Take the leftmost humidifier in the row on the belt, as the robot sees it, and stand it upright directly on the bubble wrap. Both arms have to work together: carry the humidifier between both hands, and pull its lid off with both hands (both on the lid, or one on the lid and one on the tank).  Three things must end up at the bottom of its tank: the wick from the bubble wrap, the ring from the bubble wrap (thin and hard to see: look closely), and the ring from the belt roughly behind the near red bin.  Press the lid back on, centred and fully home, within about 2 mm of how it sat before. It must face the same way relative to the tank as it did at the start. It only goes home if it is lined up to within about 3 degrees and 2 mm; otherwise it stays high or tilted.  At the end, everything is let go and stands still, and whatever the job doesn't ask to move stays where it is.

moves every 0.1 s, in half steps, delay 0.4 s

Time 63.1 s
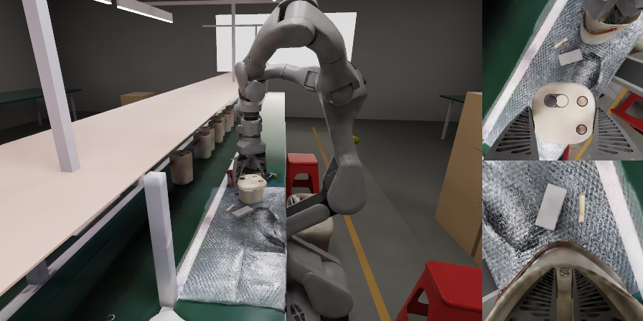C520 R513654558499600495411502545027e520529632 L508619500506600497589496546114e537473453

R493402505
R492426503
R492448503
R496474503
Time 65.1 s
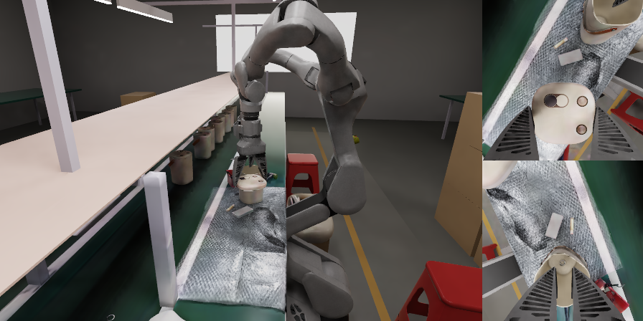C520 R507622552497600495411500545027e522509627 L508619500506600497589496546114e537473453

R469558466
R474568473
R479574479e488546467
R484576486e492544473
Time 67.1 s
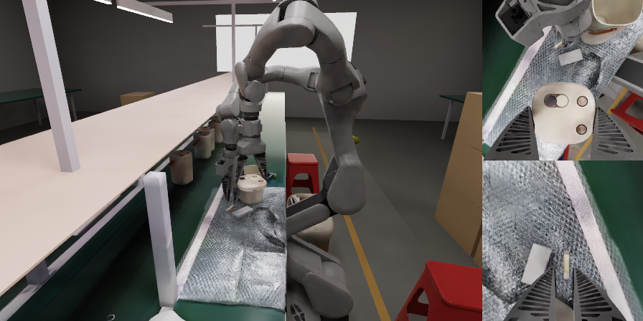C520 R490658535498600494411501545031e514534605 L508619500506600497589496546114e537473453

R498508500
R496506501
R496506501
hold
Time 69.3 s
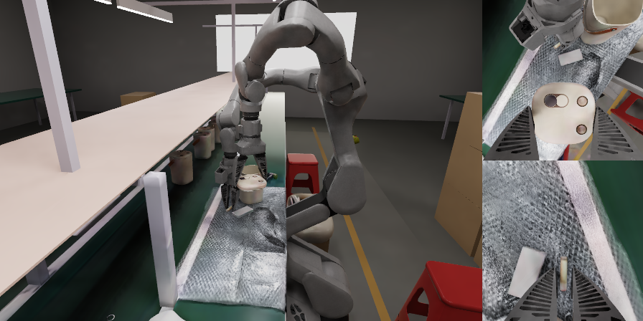C520 R488667535497600494411500545026e514541603 L508619500506600497589496546114e537473453

R500500500500500500495
R500500500500500500495
R500498500500500500495
R500498500500500500495
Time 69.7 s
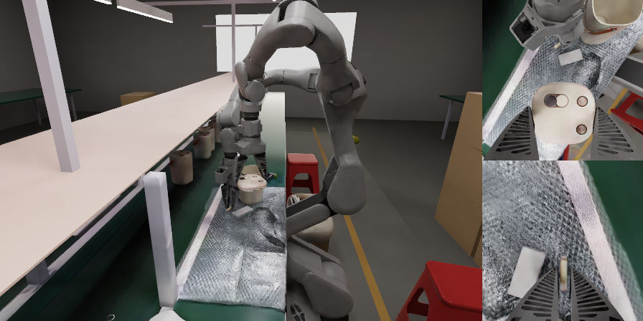C520 R489667535497600494410500545018e514541603 L508619500506600497589496546114e537473453

hold
hold
hold
hold
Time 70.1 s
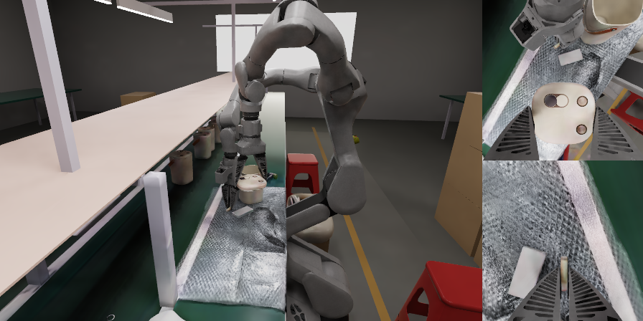C520 R489667535497600494411500545012e514540603 L508619500506600497589496546114e537473453

R498488500
R498476500
R498460500
R498448500
R498452502
R496462503
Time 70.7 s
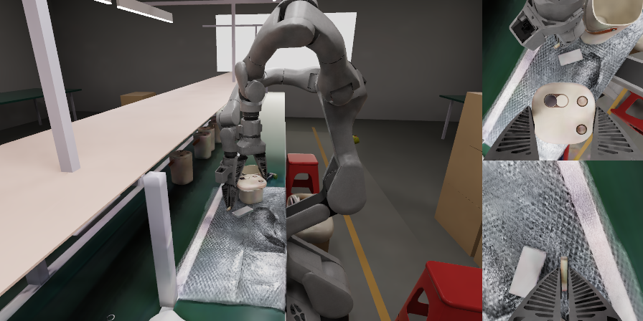C520 R489666535497600494411500545011e514539604 L508619500506600497589496546114e537473453

R498480502
R498492500
hold
hold
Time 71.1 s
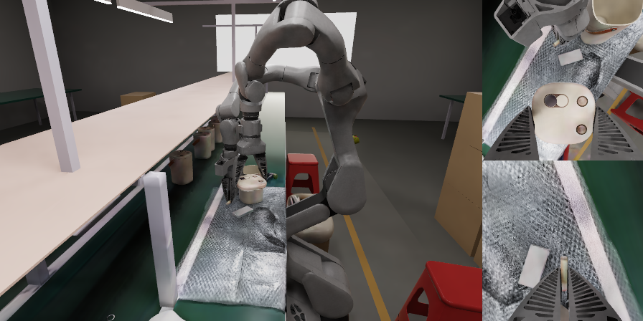C520 R489658535497600494411500545011e514534605 L508619500506600497589496546114e537473453

R500484502
R498468502
R495436509
R496412513502500498500
R499398520
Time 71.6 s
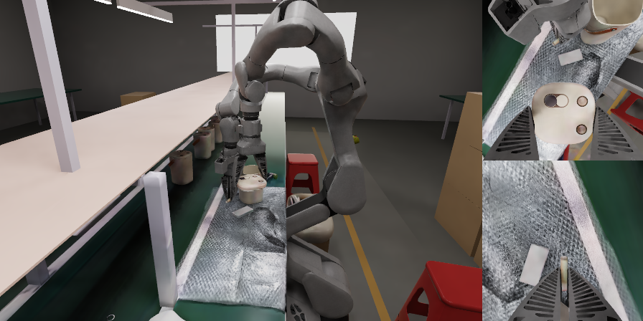C520 R489656535497600494411500545011e514532605 L508619500506600497589496546114e537473453

R503394526
R517400536
R528408545502500500500e527408537
R541436549e529416538
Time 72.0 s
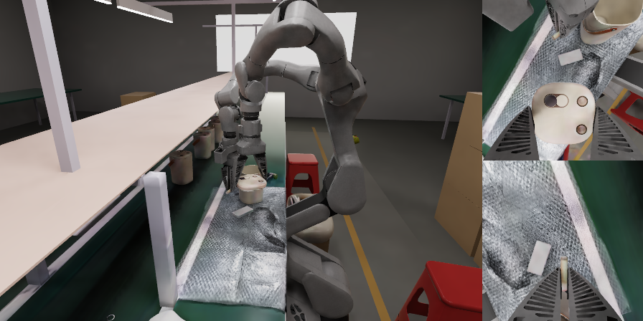C520 R489641537498600495411501545011e515522608 L508619500506600497589496546114e537473453

R543456547
R542470541
R539484535
R535496532
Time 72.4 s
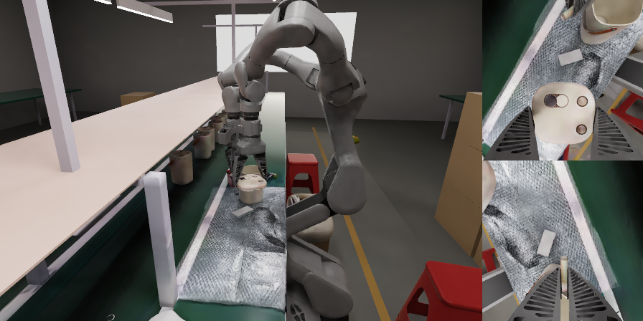C520 R496624545500600496411502545011e519508615 L508619500506600497589496546114e537473453

R530502526
R525502519e514480516
R520500513e513480508
R513498508
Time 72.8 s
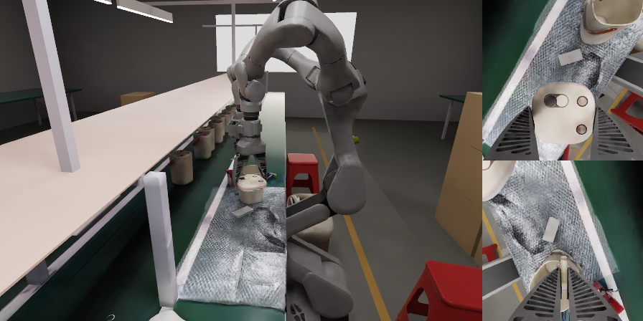C520 R504621552499600496410501544011e523500622 L508619500506600497589496546114e537473453

R511500509
R509502509
R509502507
R509502507
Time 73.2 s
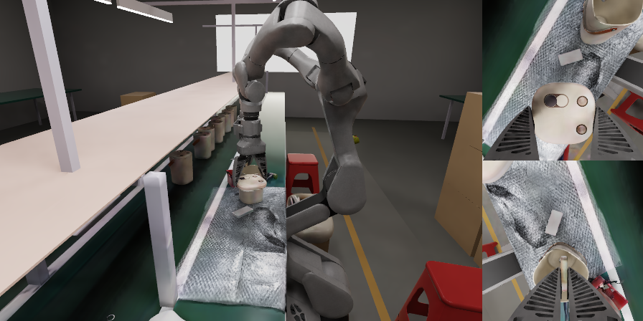C520 R509621556499600496410501544011e526497626 L508619500506600497589496546114e537473453

R509504507
R509504507
R505502503
hold
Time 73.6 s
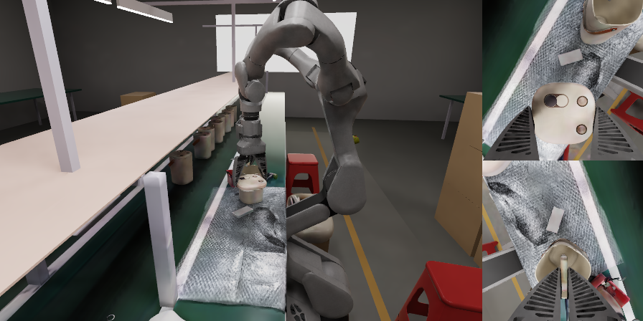C520 R511621557499600496410501544011e527497628 L508619500506600497589496546114e537473453

hold
hold
R498516500
R498532500
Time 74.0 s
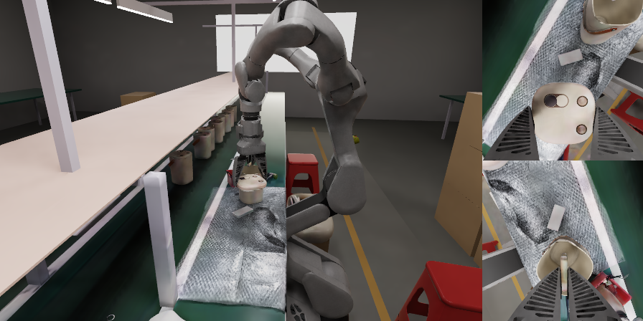C520 R512622558499600496410501544011e528497629 L508619500506600497589496546114e537473453

R502558500
R502572500
R504560497
R504562497
R500572498
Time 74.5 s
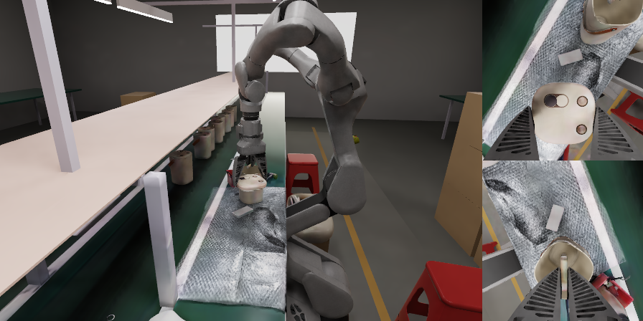C520 R511627559498600495411500545011e526500629 L508619500506600497589496546114e537473453

R504562497
R504562497
R500572500e483566496
R504558499e486558498
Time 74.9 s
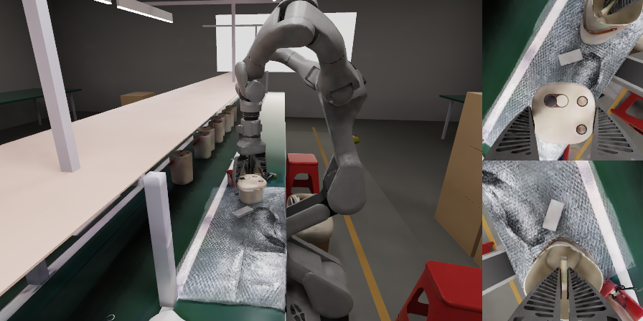C520 R512638559498600495411501545011e523506628 L508619500506600497589496546114e537473453

R508546497
R501542496
R502542498
R502538498
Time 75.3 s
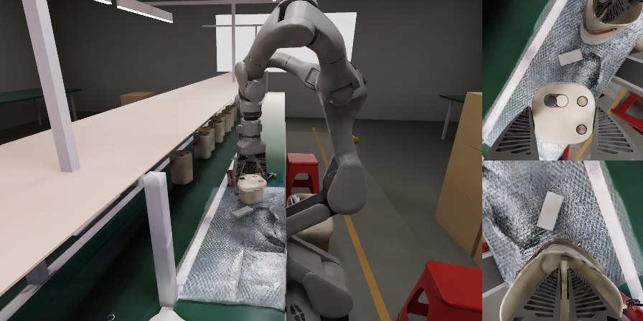C520 R512650559498600496411500545011e520516628 L508619500506600497589496546114e537473453

R500524500
R500510500
R500504498502500500517
R500504498502500500517
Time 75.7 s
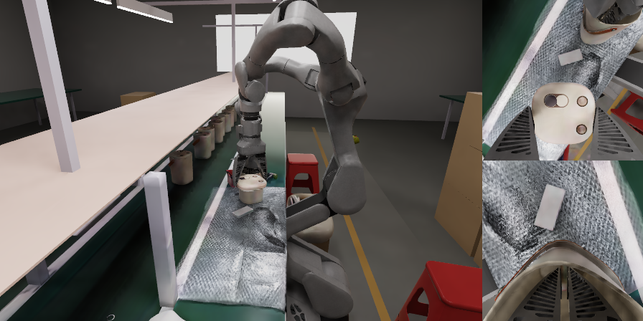C520 R512657558499600495411501545011e519522627 L508619500506600497589496546114e537473453

R504504499500500500511e500510502
R504502499e501510506
hold
hold
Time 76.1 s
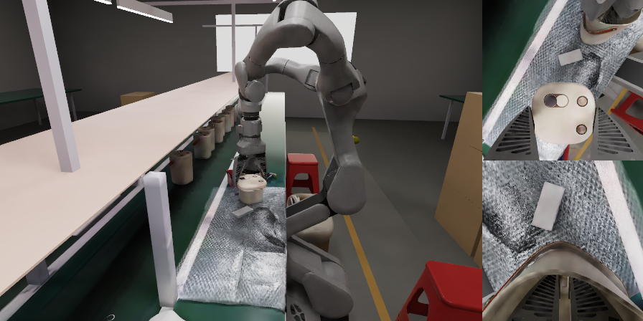C520 R511659558498600496411500545025e519524627 L508619500506600497589496546114e537473453

hold
R498486500
R498472500
R498438500
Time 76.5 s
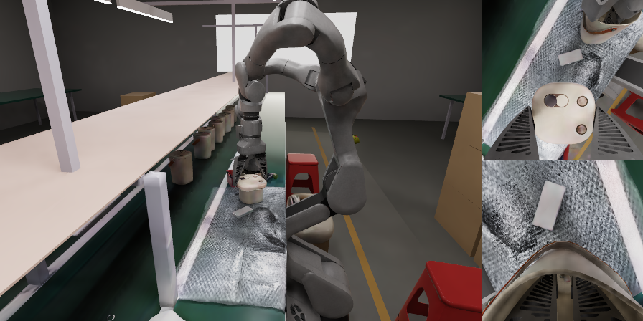C520 R512659558499600496411501545027e519523627 L508619500506600497589496546114e537473453

R498412500
R496398503
R496394503e523440517
R496396503e522446515
R497400506
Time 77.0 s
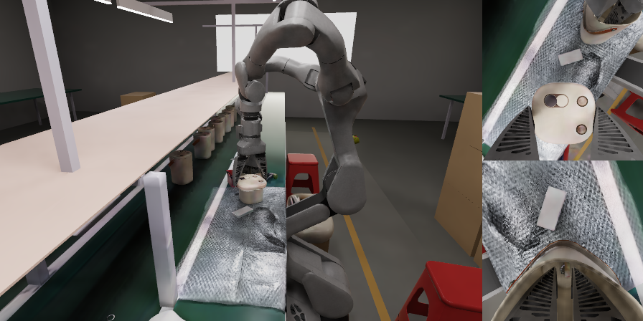C520 R512649558499600496411501545027e520518628 L508619500506600497589496546114e537473453

R497424505
R496448503
R500474500
R500488498
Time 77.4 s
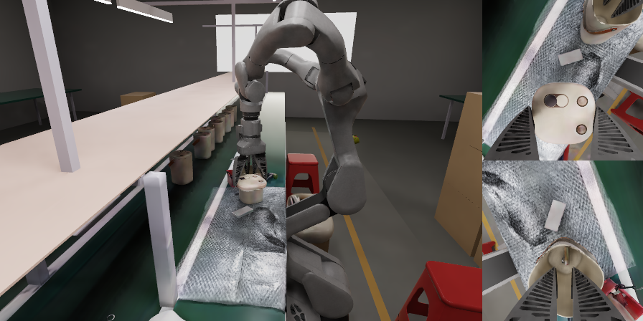C520 R512632558499600496411501545027e523508630 L508619500506600497589496546114e537473453

R500496498
R502496498
R502496500
R502496500
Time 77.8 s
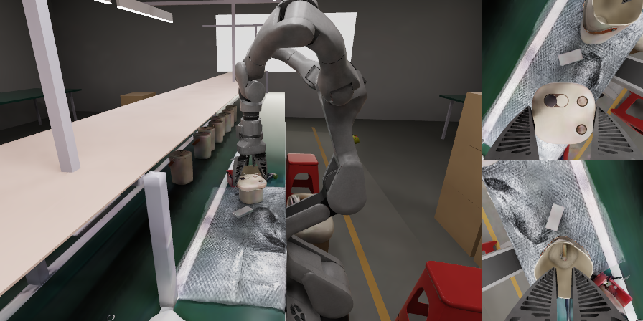C520 R512624559498600496411500545027e526502631 L508619500506600497589496546114e537473453

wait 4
R506500513 L500502518
R508498529498502502500 L503502536
R509498551497504505500 L502502558
R508496561495506505500 L501502568
R509496565495506505500 L502504572
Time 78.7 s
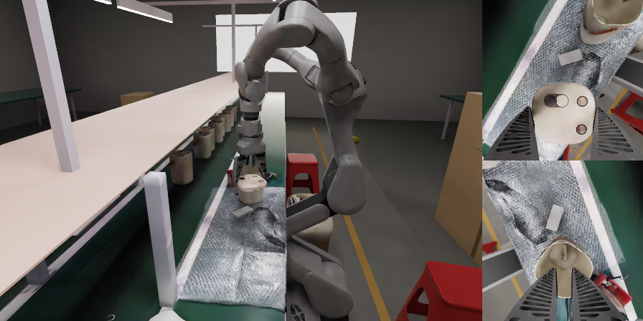C520 R512623559499600496411501545027e527502632 L508619501506600497589496546114e536473454

R511496567495506505500 L501506570
R515498567495506505500 L502506572
R515498567495508505500 L502504572
R508498543496506503500 L500504546
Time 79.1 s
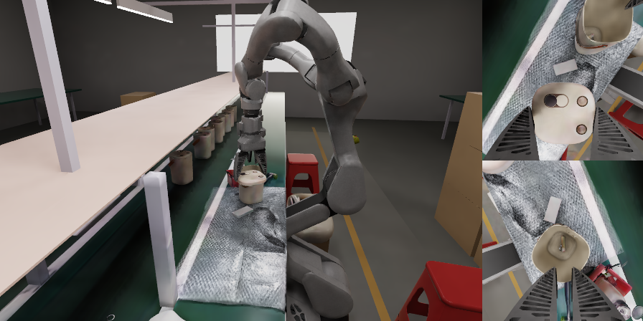C520 R515622568497600493412500547027e533503643 L509619513506600498589496546114e532470465

R508500541494504503500 L500504546e485506540
R510506557495504505500 L503502564e485508551
R517508568495508505500 L504504574
R510504541496506503500e563524532 L502506546
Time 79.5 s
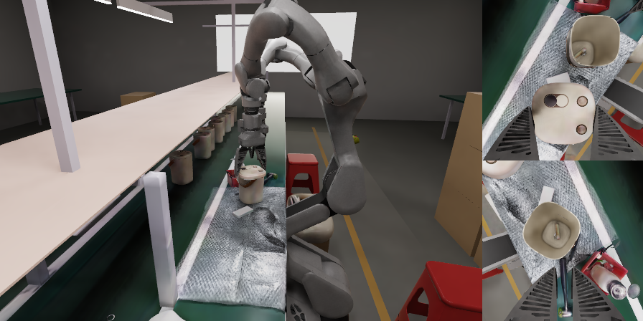C520 R518622581494599490414500551027e546508658 L509619527506600497589496546114e529469479

R509506539494506503500e564526528 L501504548
R503506552495506507500 L503502564
R510508559495508505500 L502504576
R509506535494506503500 L501504548
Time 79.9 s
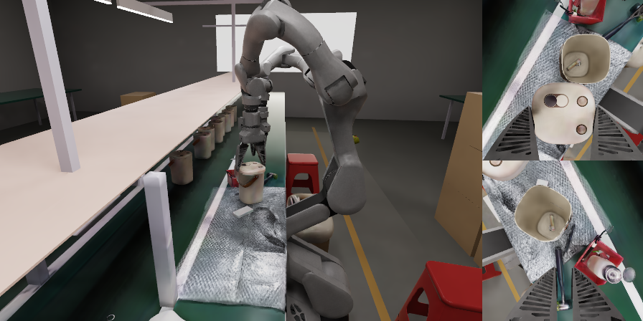C520 R521623591492599488415500553027e560516667 L510620538506600497589496545114e527470489

R509506523496504503500 L502508548
R505506524e545530502 L504510558
R507508523498502500500e542528500 L506510558
R496498513 L504506532
